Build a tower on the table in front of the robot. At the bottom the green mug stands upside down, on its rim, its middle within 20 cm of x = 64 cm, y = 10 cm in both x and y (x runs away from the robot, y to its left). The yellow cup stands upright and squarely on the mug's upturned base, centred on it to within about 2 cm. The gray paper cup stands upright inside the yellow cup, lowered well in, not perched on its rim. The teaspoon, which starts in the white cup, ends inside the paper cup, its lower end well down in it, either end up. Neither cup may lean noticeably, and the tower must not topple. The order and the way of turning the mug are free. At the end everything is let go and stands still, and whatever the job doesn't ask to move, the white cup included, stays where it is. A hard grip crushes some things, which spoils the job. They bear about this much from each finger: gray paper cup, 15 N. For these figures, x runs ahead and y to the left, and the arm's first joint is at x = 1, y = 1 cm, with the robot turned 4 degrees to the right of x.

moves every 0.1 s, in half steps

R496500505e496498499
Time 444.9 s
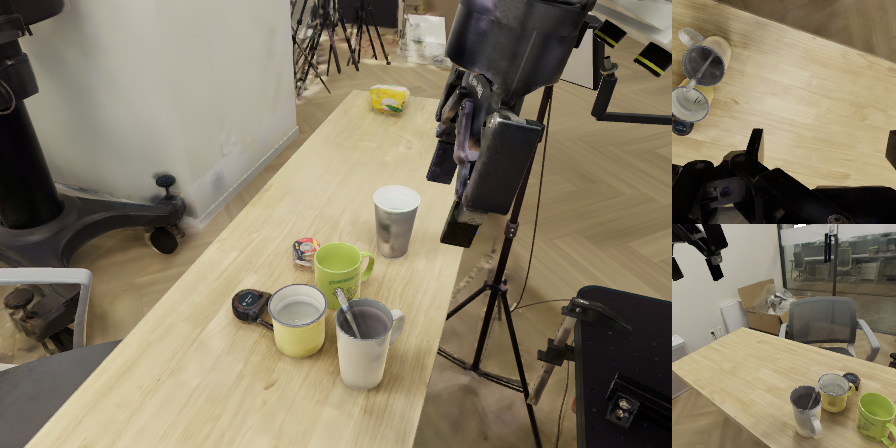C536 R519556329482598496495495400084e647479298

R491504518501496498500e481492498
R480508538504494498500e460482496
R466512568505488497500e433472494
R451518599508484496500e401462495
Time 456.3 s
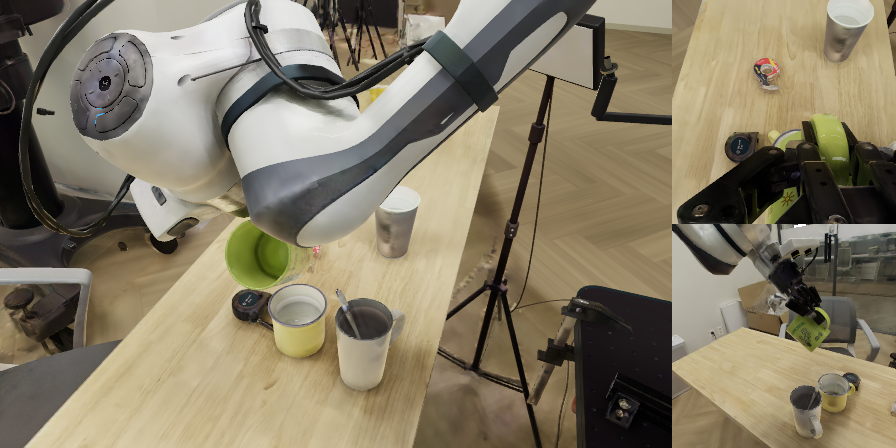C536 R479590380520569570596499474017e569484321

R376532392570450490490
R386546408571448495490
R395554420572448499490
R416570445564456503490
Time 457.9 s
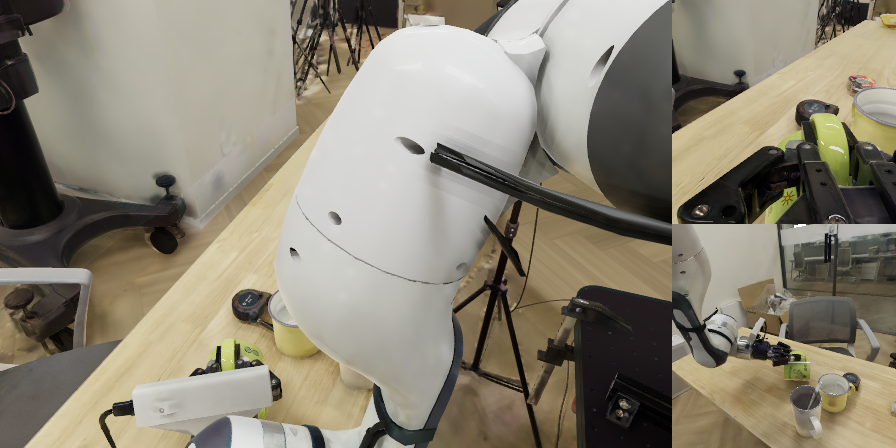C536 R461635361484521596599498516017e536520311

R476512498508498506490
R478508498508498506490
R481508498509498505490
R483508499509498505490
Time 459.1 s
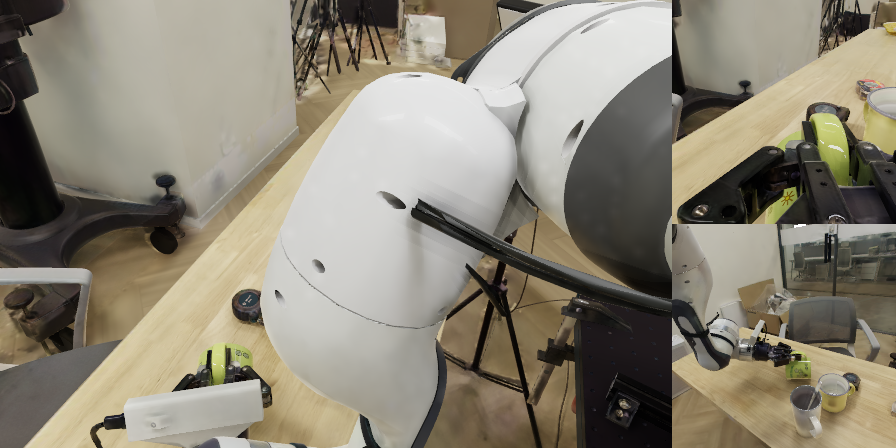C536 R458637361483516597599500517017e534525308

R504498501
R504498501
R503498500
R504498501
R504498501
R503498500
R503498500
R503498500
R504498498
R504498498
R504500498
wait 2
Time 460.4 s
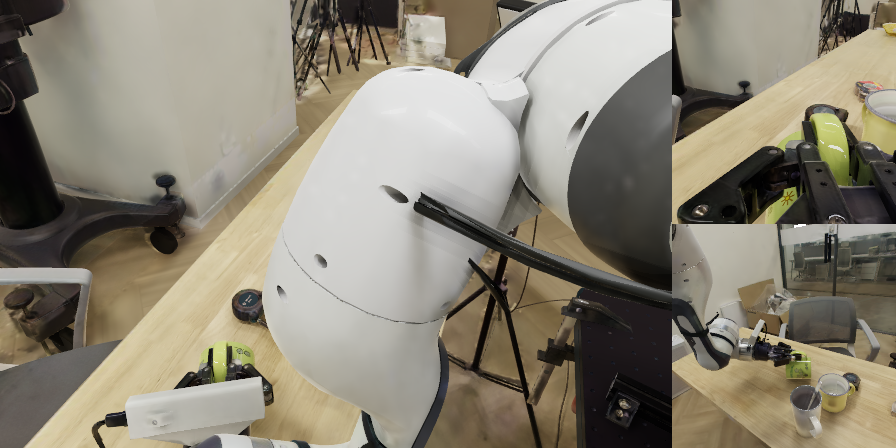C536 R459636361483517597599500517017e534524309

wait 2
R498506499
R497508500
R497514500
R497518500
R497522500
R497524500
R497524500
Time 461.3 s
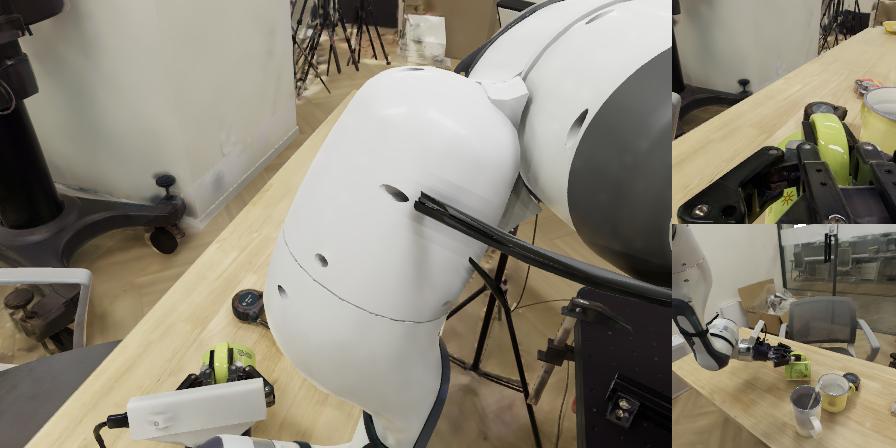C536 R459637361483517597599499517017e534524309

R497522500
R496520502500500500516
R494518501499500502516
R494516501499500502516
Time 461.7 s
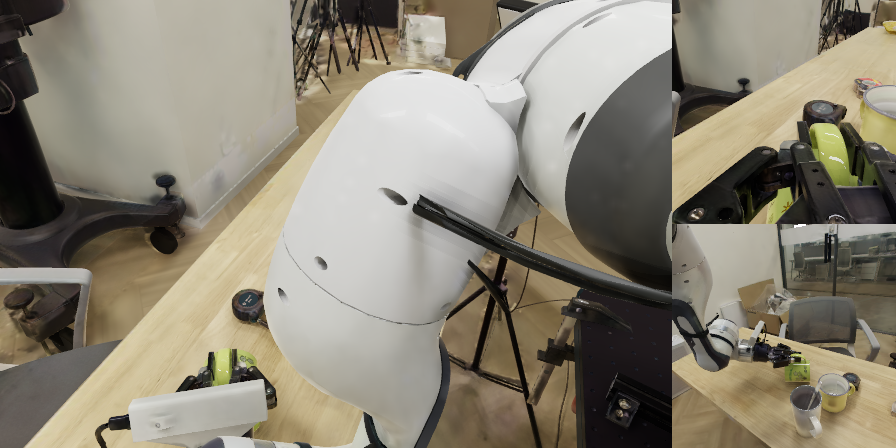C536 R459637361483517597599499517028e534524309

R494516501499500502509
R494516501
R494516501
R494516501
R494514501
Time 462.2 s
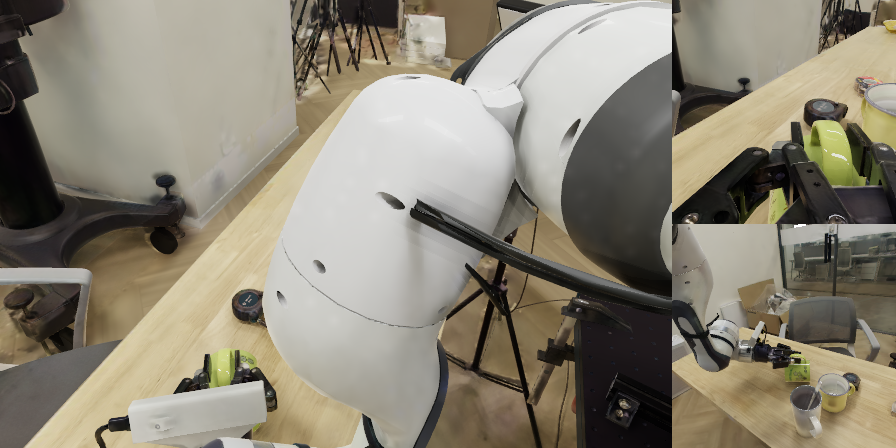C536 R459638361483517597599499517033e534525309

R496510502
R497506500
hold
R500498500493500499500
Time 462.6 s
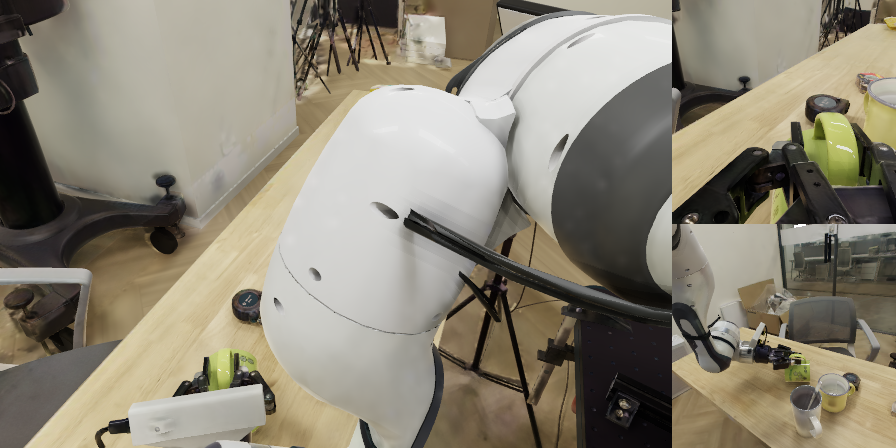C536 R458640361483518597599500517033e533526309

R500496500484500497500
R503494500462500493500
R507486498445500489500
R513486493419500483500
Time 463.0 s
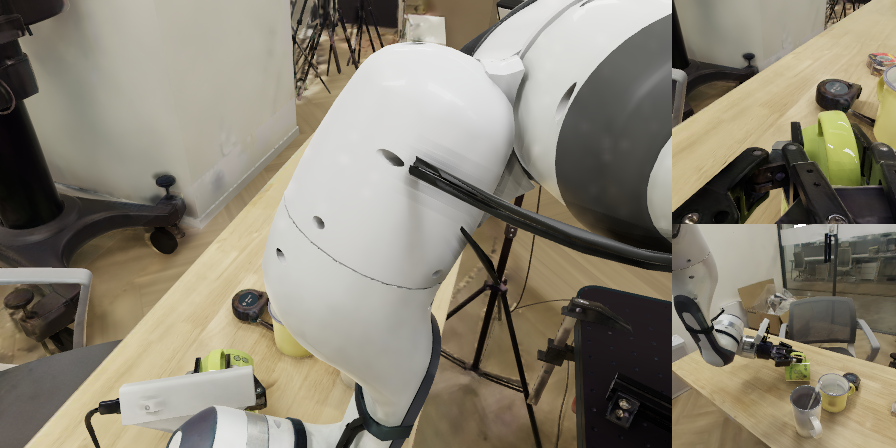C536 R455641361482533593598501518033e536521314

R527488489402502478500
R537488486395502477500
R541486481392500477500
R540484476394498479500
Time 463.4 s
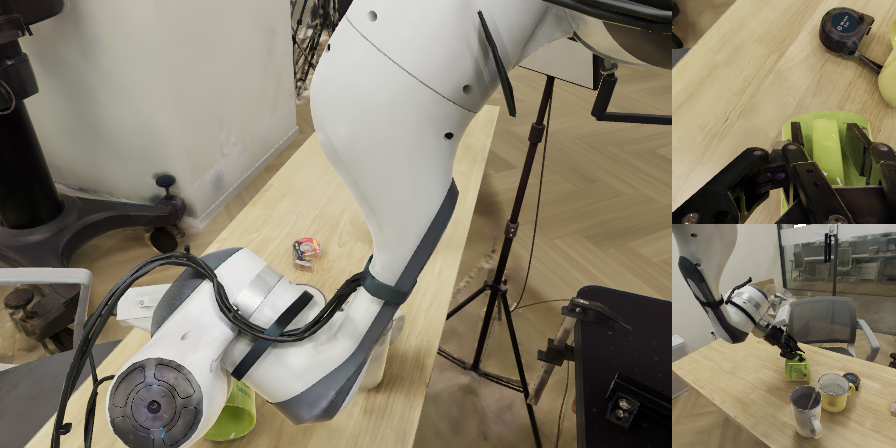C536 R455641362489577563599501516033e546509331

R535486469395496480500
R529488464395494480500
R524494460395494480500
R516498459394494481500
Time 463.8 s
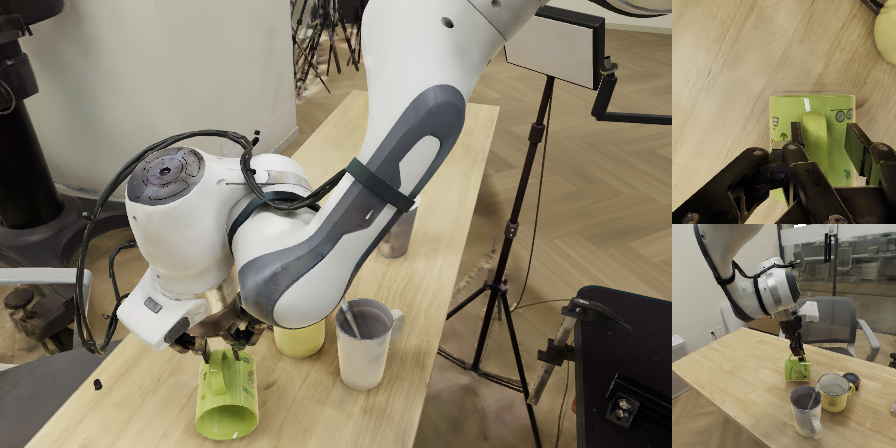C536 R459638362498599517599500514033e557507348

R507506457395494484500
R500512456397494484500
R493516451399492485500
R486516450408492487500
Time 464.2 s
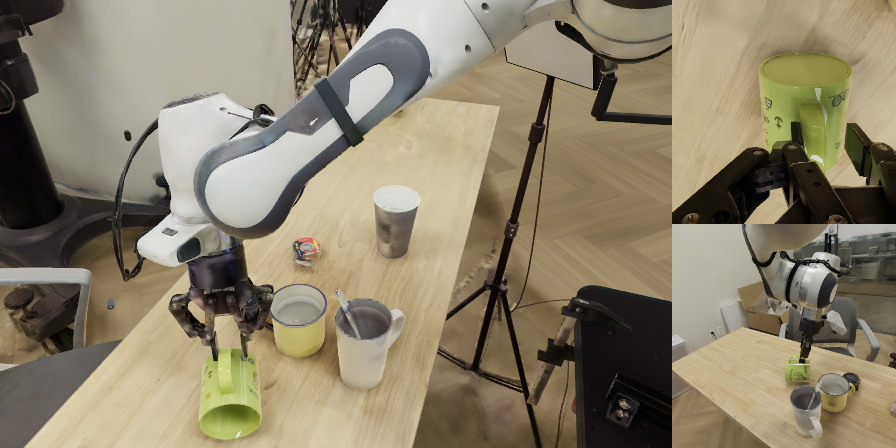C536 R462639362506596471599498514033e563519363

R485516449416494489500
R482510452434494493500
R482504452448494497500
R484496456466492498500
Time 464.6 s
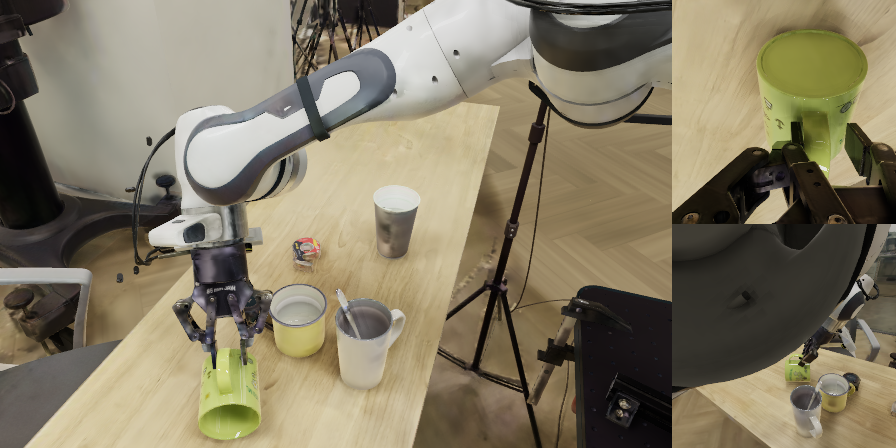C536 R461642360509584446599499514033e561535369

R487488459477492500500
R491484460483492499500
R494484459487490500500
R499482460488490498500
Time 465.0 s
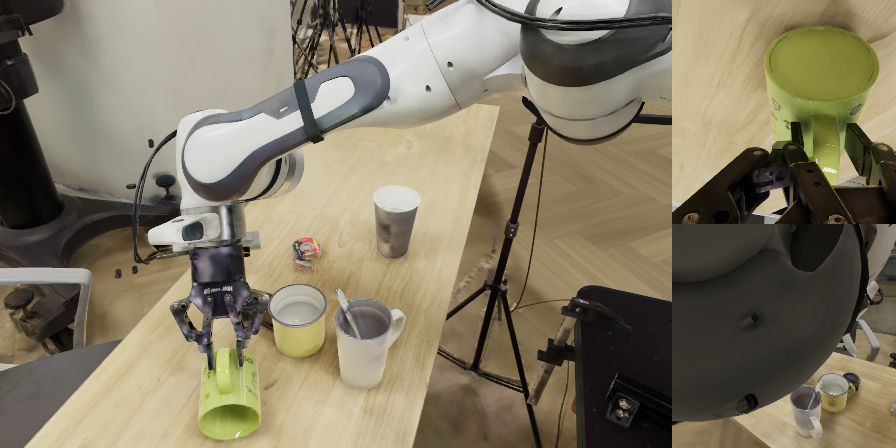C536 R460642360508581442599499514033e560538369

R500484462488490498500
R500486469493492499500
R498492480496496499500
R502498491
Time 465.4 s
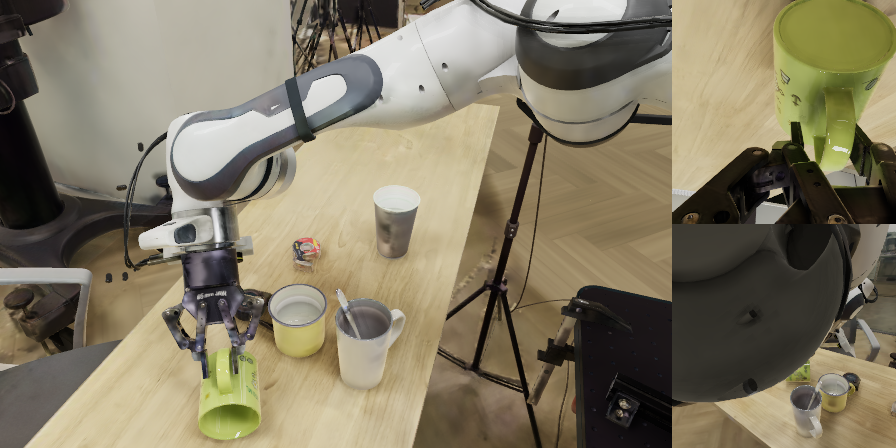C536 R459640355511579440598500517033e558538367

R504500501
R506502505
R505502507
R505502504
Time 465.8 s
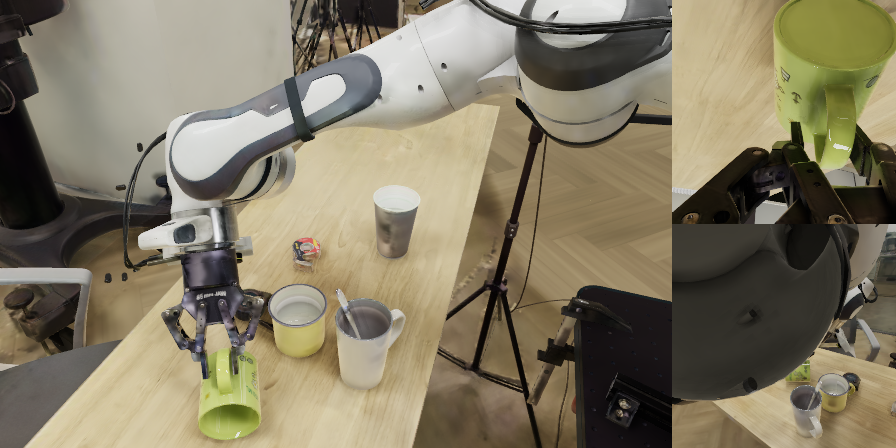C536 R459640355511579439598500517033e558539367

R505502504
hold
hold
hold
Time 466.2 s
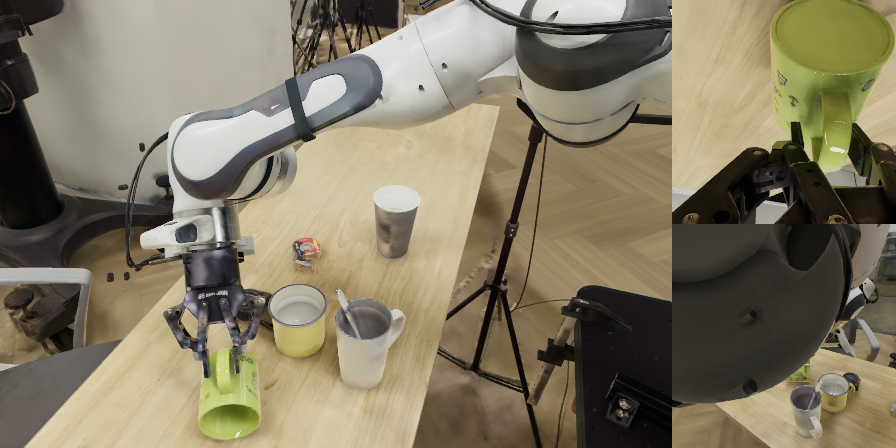C536 R460641355511579439599499517033e558539367

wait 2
R500500497
R501500496
R501500496500500500467
R501500496500500500467
R501500496500500500470
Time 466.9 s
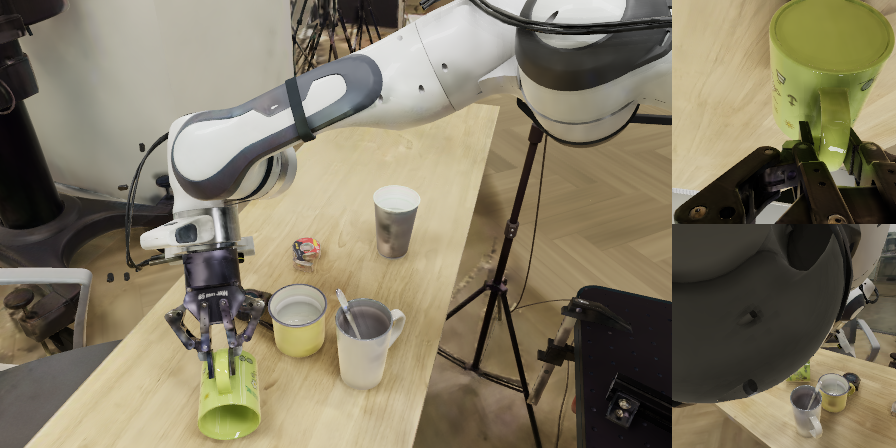C536 R460641355511579439599499517019e558539368

R500500497502500501479
R501500498502500501483
R501500498502500501483
R501500498502500501483
hold
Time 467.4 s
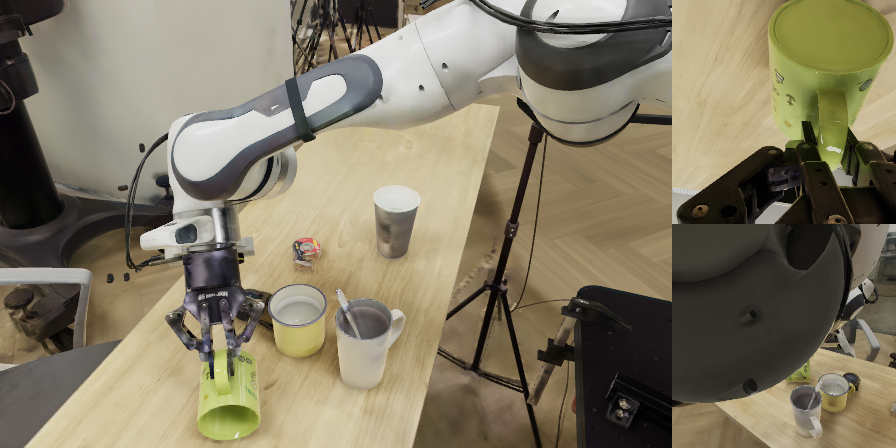C536 R460641355511579439598499517017e558538368

hold
hold
hold
R499492502
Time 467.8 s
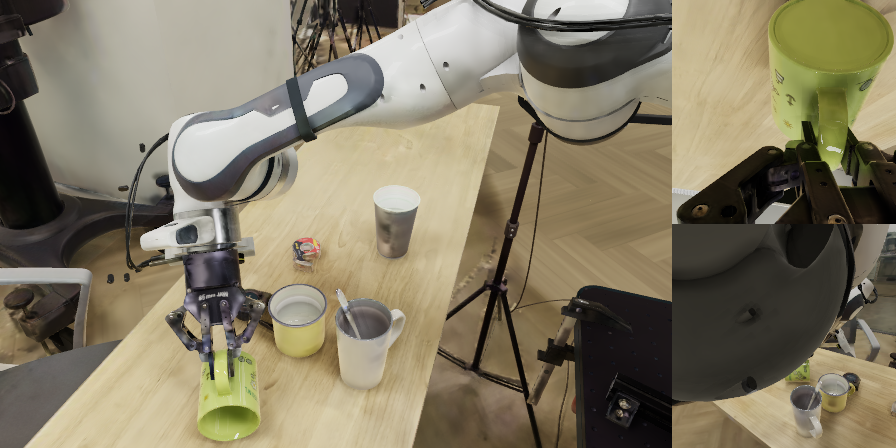C536 R460641355511579439599500517017e559538368

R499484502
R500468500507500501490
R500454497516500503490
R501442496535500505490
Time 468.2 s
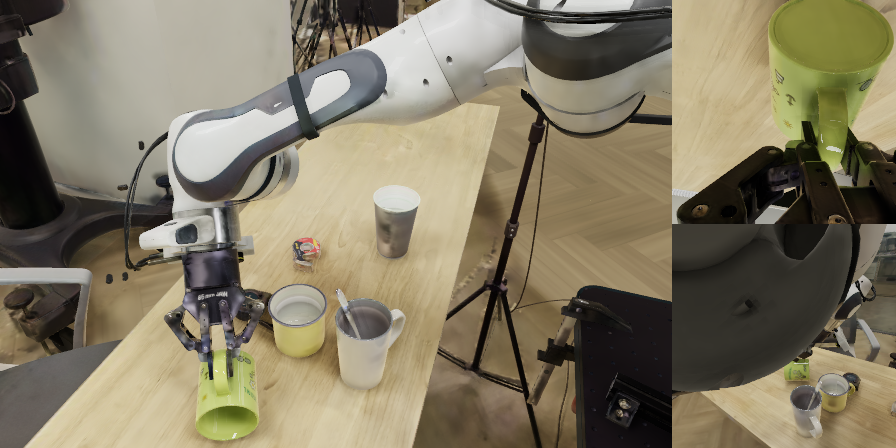C536 R459639354509581442599501517017e560534367

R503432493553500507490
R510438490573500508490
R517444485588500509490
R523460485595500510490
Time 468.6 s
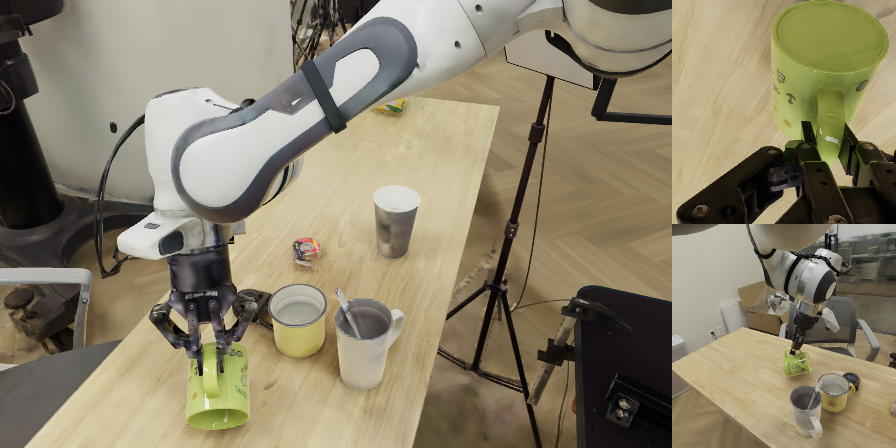C536 R458633351504595469598502517016e562517361

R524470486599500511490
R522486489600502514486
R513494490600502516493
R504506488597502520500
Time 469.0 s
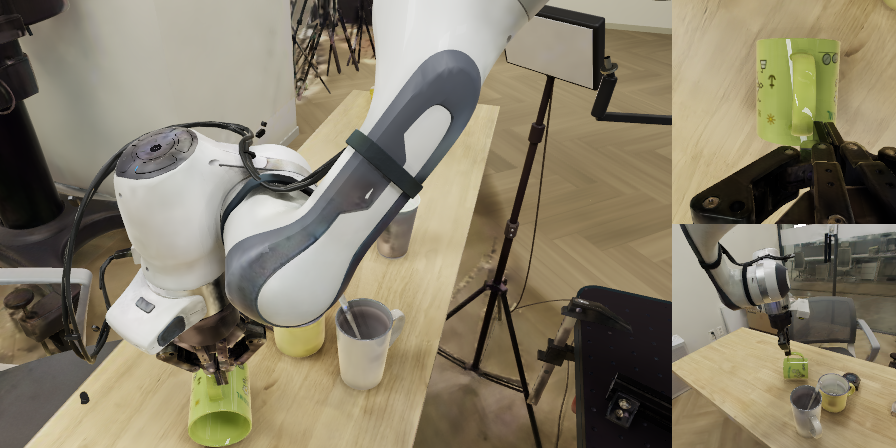C536 R462634349500599517598497518000e559502344

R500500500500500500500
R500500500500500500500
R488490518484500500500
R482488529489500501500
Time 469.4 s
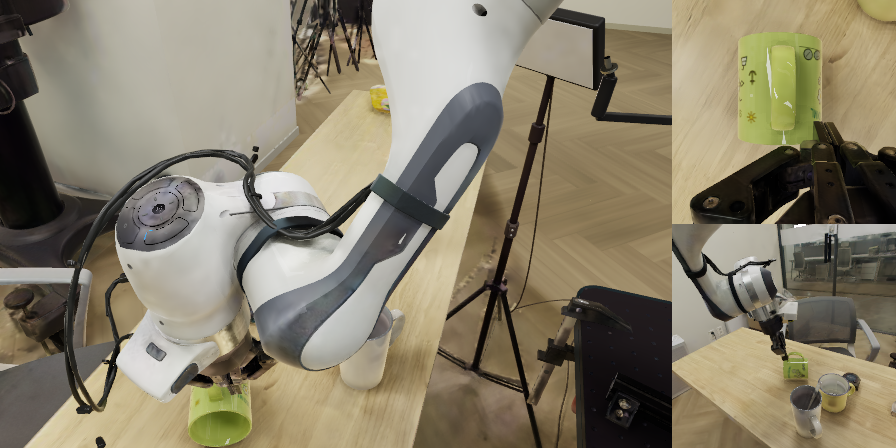C536 R466636349501597525598495517000e557499338

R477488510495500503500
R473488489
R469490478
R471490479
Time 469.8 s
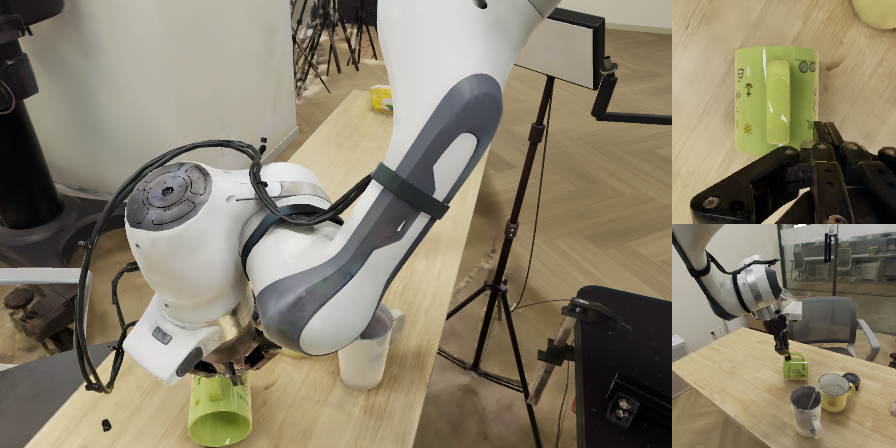C536 R466636350500597523598495517000e558499339

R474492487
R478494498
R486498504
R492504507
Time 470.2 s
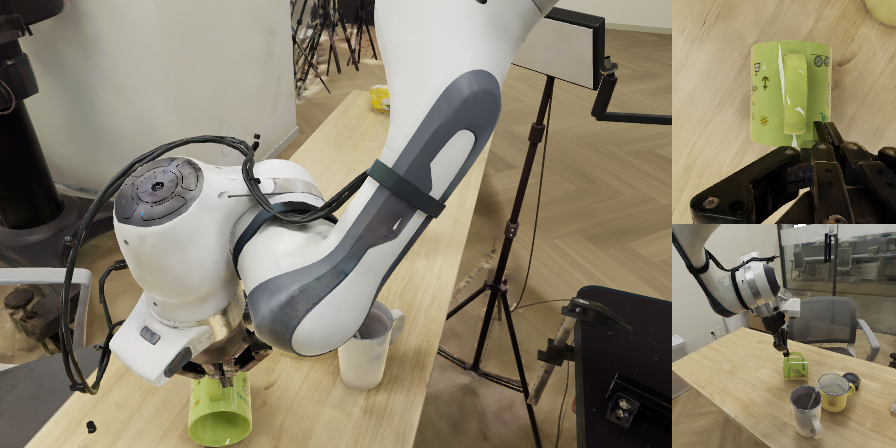C536 R463634349498597523598497518000e558499339

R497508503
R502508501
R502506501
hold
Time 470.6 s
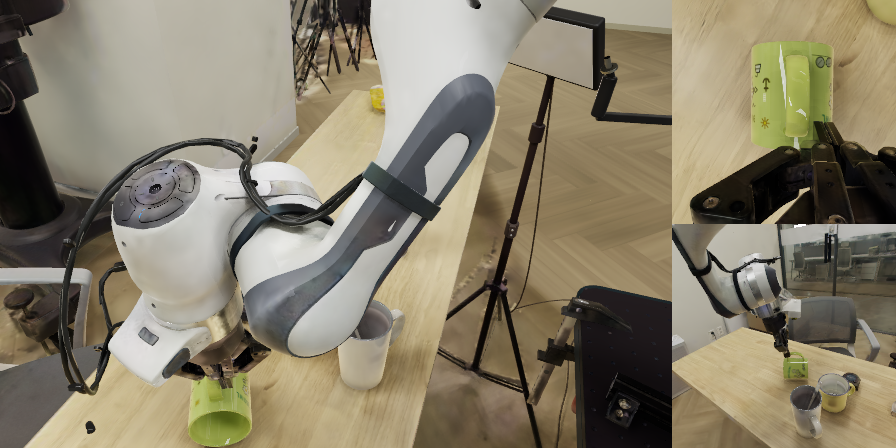C536 R463635349499597523598497517000e558500340

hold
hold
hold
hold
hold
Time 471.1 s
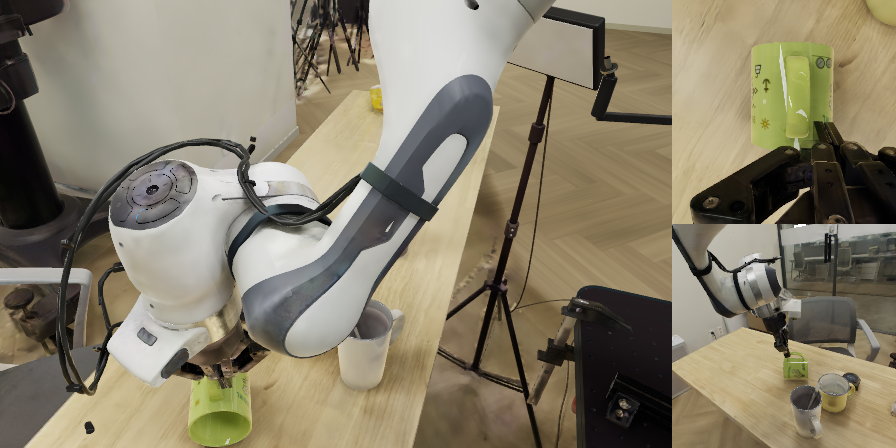C536 R463635349499597523598496517000e557500340

hold
hold
hold
R500492503497500500540
R500484503493500499540
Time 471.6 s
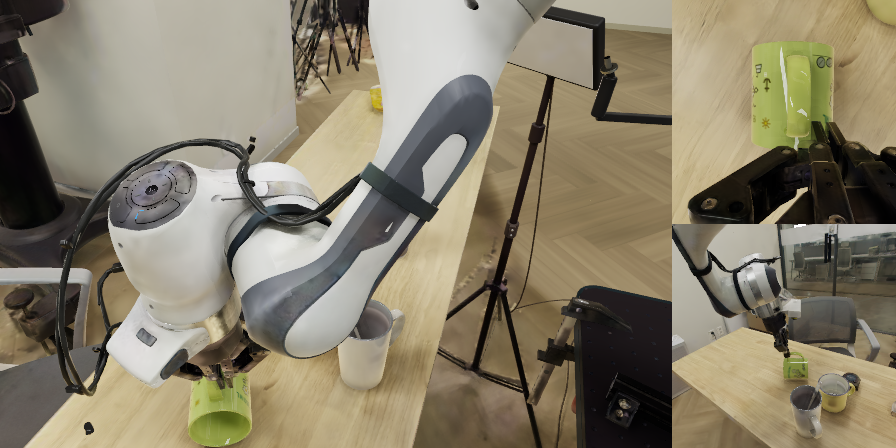C536 R463635349499597523598497517007e558500340

R496470505481500498540
R492458509470500496533
R489450517453500495524
R484448523438500494516
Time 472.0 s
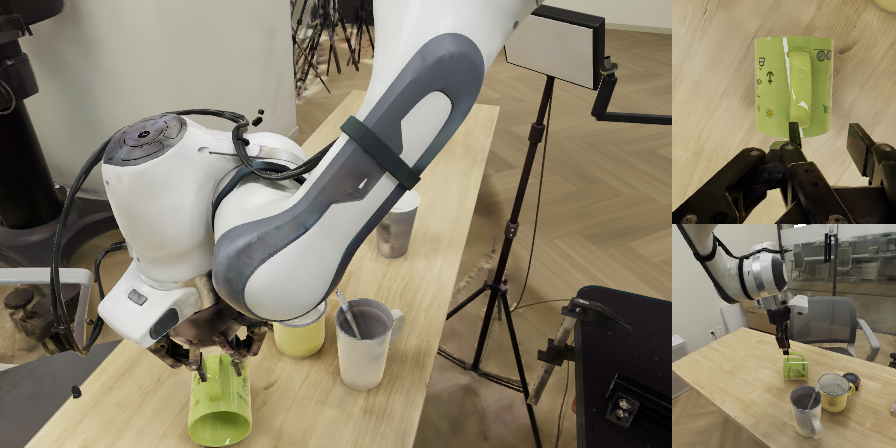C536 R462629349503600508599496517040e560500344

R478458524425500494508
R470472522417502495500
R463492517414502495500
R459504513413502496500
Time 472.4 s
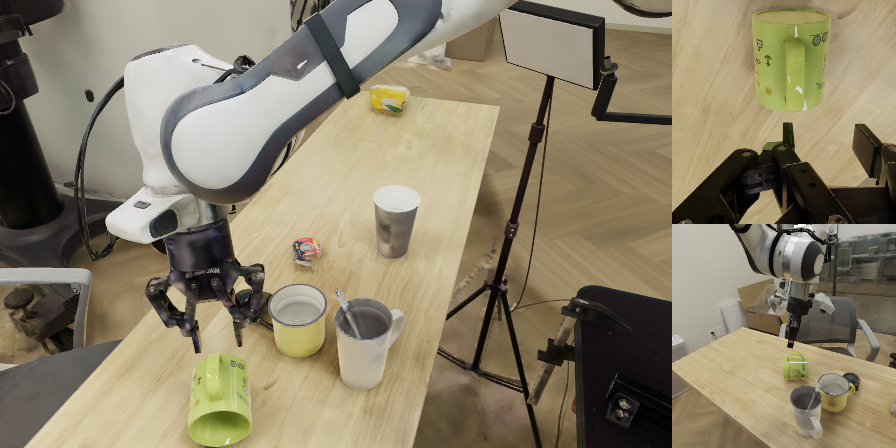C536 R461622352509595471599496517044e563508355

R456518510417502497500
R456526510422504498500
R458538510436504500500
R461546510449504500500
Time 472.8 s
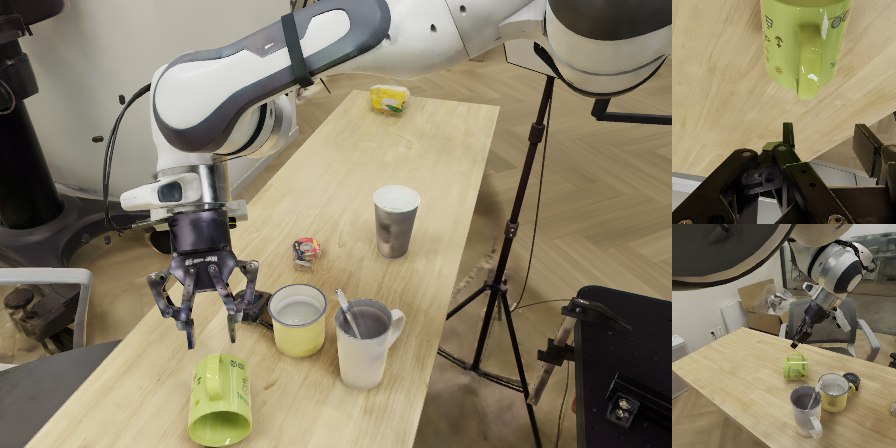C536 R459624354511579440599499516044e559527364

R468556508468504502500
R472560503480502502500
R476558501490502502500
R483552502
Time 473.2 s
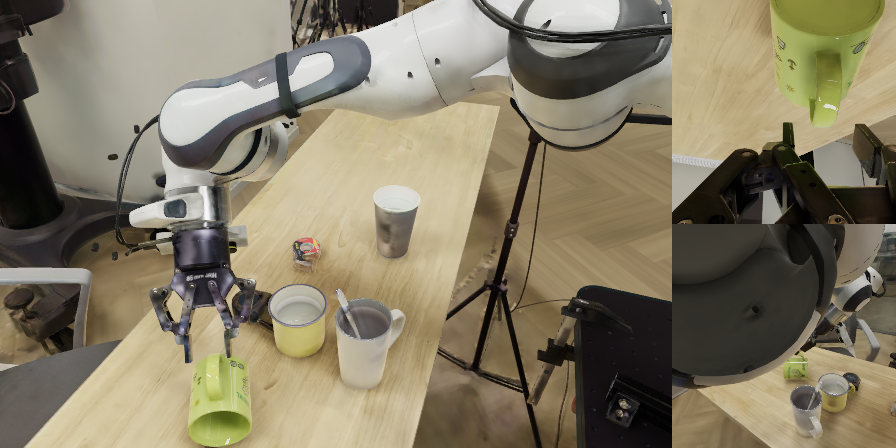C536 R456632353510572431599500515044e556540365

R488544506
R492540509
R497534513
R499530514
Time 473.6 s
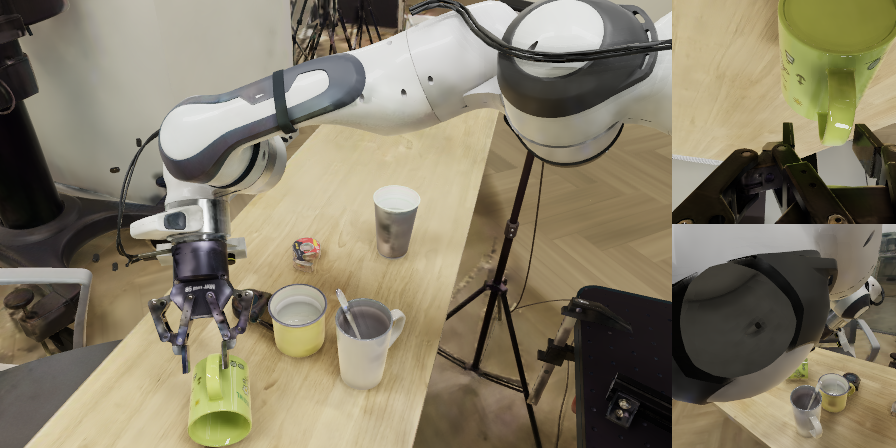C536 R455636353509570430599501514044e555544365

R499524514
R499520514
R500518513
R500518513
